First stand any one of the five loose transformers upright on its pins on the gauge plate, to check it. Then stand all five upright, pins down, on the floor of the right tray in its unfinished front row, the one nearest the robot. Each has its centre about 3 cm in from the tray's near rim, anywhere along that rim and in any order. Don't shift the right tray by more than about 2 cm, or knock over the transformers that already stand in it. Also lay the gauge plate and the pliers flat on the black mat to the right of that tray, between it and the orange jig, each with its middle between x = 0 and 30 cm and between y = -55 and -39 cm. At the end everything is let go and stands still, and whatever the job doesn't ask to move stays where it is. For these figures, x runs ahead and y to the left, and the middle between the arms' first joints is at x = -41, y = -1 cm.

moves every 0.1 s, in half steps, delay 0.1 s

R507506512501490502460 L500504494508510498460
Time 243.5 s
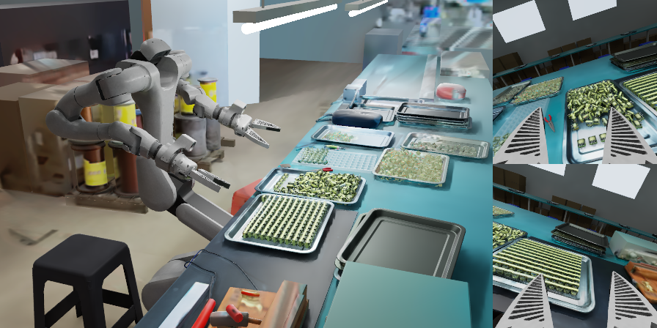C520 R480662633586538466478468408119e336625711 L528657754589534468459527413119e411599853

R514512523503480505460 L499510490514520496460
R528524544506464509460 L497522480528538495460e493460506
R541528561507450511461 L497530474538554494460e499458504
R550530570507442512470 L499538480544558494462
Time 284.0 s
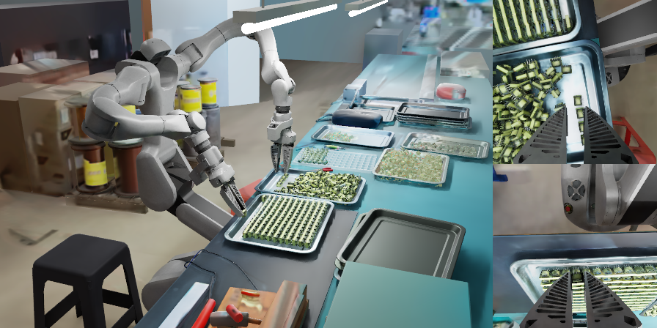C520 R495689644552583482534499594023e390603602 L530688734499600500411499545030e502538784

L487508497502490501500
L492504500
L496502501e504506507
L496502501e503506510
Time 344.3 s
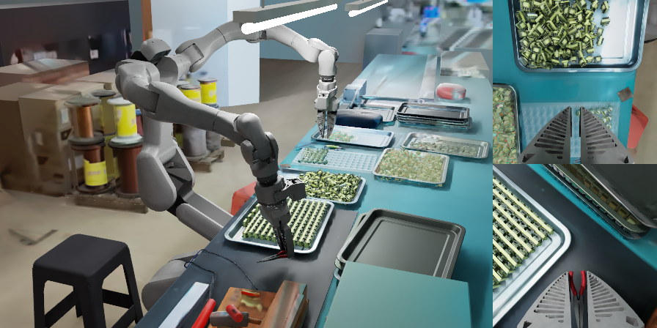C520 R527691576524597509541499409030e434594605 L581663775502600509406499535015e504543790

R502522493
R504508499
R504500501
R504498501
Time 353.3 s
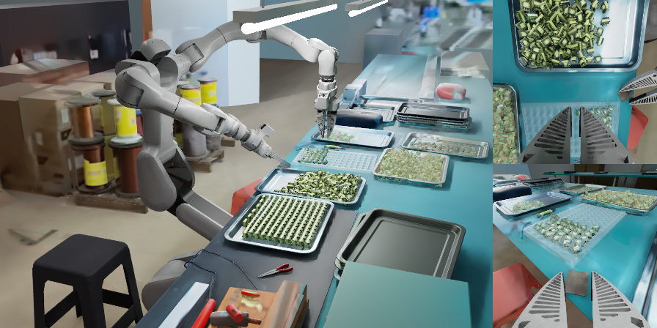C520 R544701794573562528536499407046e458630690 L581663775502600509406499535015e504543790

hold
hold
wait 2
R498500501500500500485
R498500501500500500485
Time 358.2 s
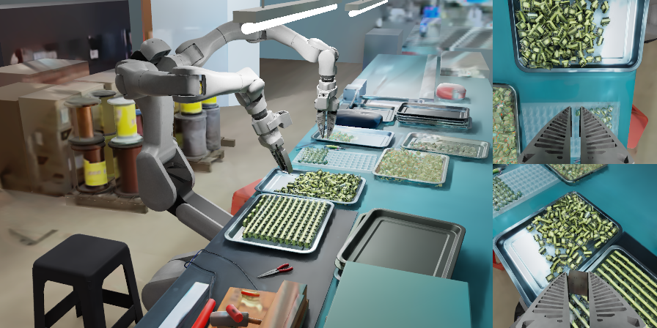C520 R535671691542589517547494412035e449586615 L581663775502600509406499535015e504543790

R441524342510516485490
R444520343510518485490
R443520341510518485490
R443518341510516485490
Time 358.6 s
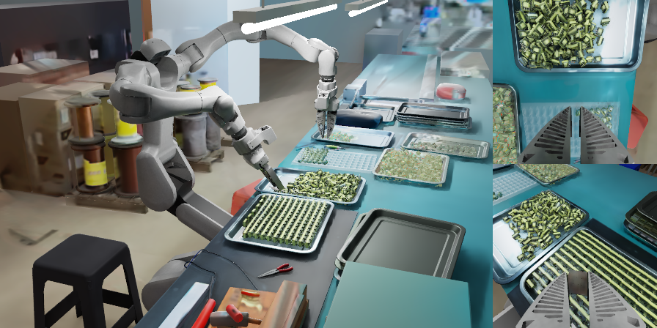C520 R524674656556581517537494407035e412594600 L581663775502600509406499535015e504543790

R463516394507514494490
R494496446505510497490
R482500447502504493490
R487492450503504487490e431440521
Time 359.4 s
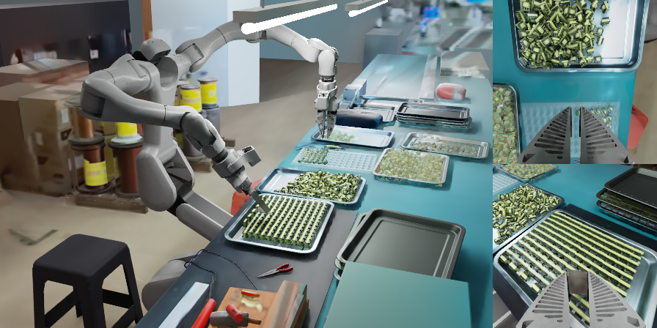C520 R512683635557581517529499404035e388590602 L581663775502600509406499535015e504543790

R525458462497502488490e485488504
R529460484497500490490
R510488497
hold
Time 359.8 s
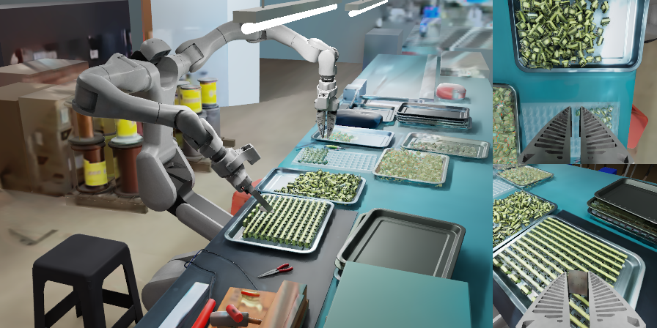C520 R515678631561578515529496404035e385588602 L581663775502600509406499535015e504543790

hold
hold
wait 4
R510500483502504499490
R518500466501508498490
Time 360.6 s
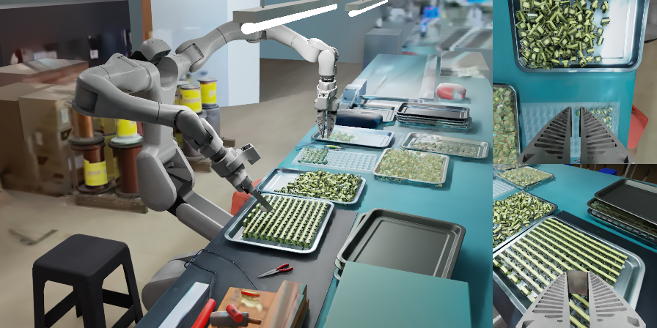C520 R516678630561578515528496404035e385587602 L581663775502600509406499535015e504543790

R532504440501516496490
R544506418502522493490
R547512407502524491490e521502492
R546514403502526493490e525502493
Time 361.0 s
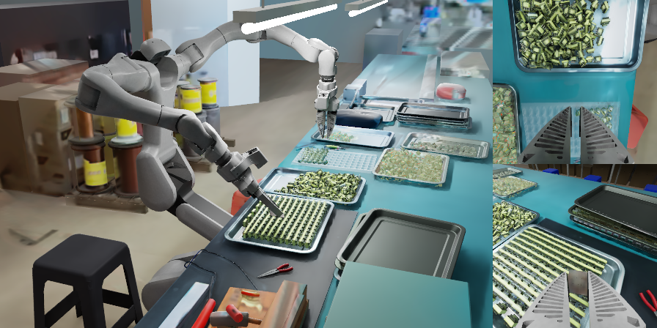C520 R524676617567574508517496402035e388586601 L581663775502600509406499535015e504543790

R539522405503526495490
R534524402501526496490
R528520397500526494490
R524518394502524491490
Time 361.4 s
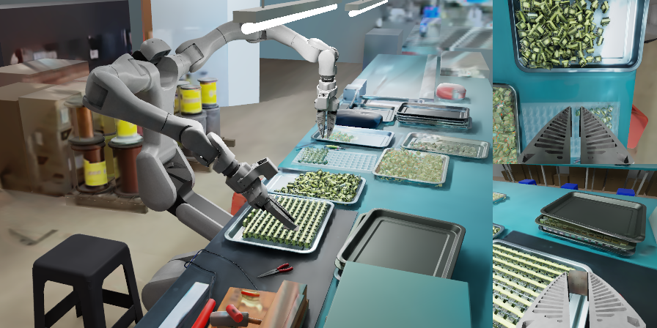C520 R533678596571570496498496400035e393585600 L581663775502600509406499535015e504543790

R508522392502524491490
R500524392502524491490
R492528394502524491490
R488532393502524491490
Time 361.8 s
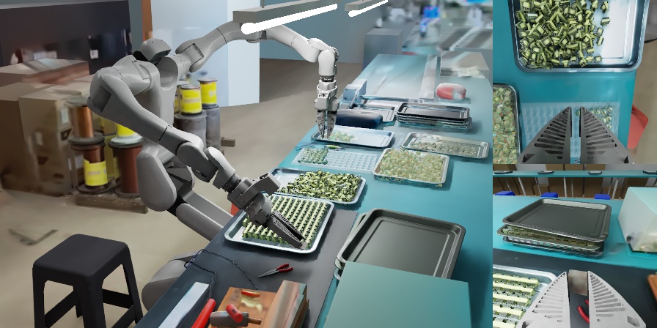C520 R535682571575564483479498402035e396588599 L581663775502600509406499535015e504543790

R485550419503516495490
R487566443501510498490
R490562470
R492552486
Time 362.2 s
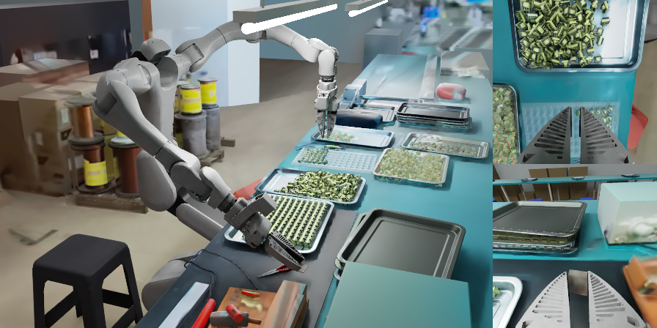C520 R533690559575562477471499404035e399590599 L581663775502600509406499535015e504543790

R497526497
R500510500
hold
hold
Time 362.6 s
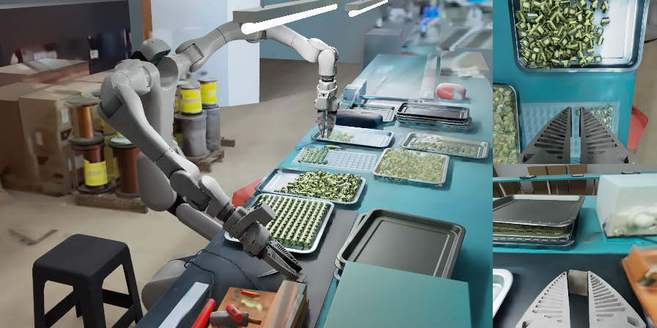C520 R532695557575562477471499404035e401592599 L581663775502600509406499535015e504543790

hold
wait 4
R502510499
R502520499500498500490
R501524502
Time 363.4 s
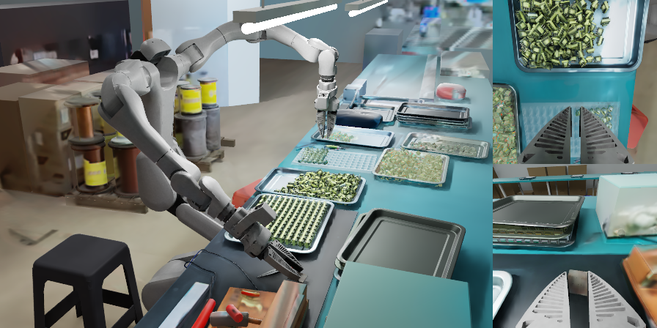C520 R533696557575562477471500404035e402593599 L581663775502600509406499535015e504543790

R498522501
R498512501499500502522
R498506501499500502522
R498502501500500500516
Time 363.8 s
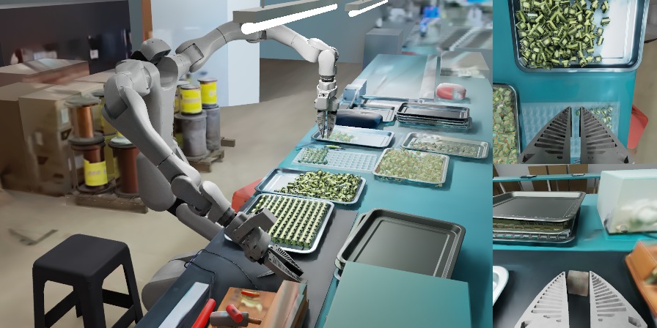C520 R533699557575562477471499404046e403594599 L581663775502600509406499535015e504543790

hold
hold
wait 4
R497478503
R493452504
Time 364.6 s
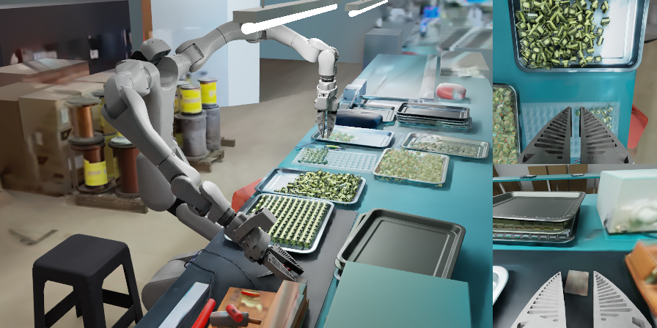C520 R533698558575563477472499404055e401593599 L581663775502600509406499535015e504543790

R490416501
R489392499
R495404497
R499426496
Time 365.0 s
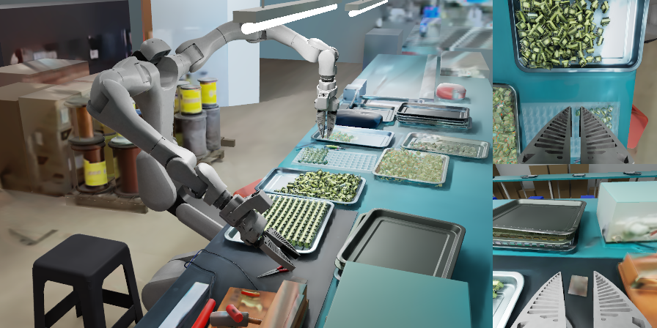C520 R530682559575563478472499404055e393590600 L581663775502600509406499535015e504543790

R499464498
R501486498
hold
hold
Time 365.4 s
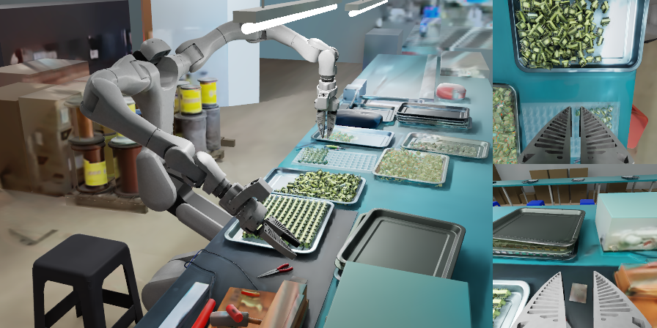C520 R530677559575562477471500404055e390590601 L581663775502600509406499535015e504543790

hold
hold
hold
hold
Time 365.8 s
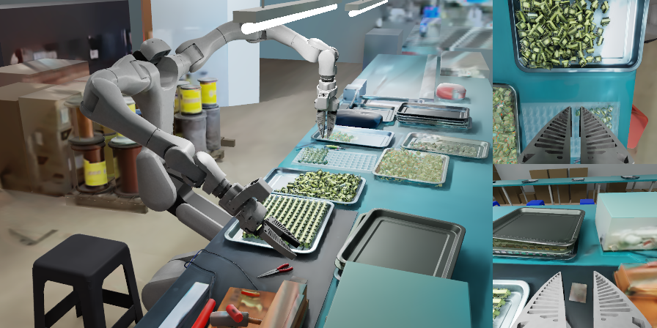C520 R530677559575562477471500404055e390590601 L581663775502600509406499535015e504543790

hold
hold
hold
hold
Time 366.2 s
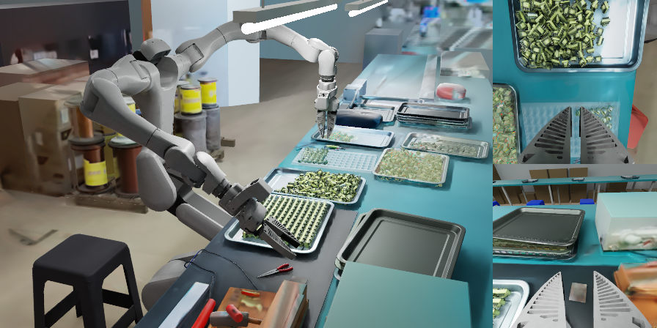C520 R530678559575562477471499404055e390590601 L581663775502600509406499535015e504543790

hold
hold
hold
hold
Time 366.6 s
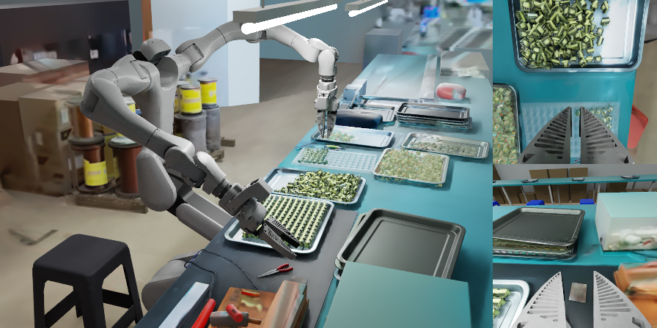C520 R530678559575562477471499404055e390590601 L581663775502600509406499535015e504543790

done
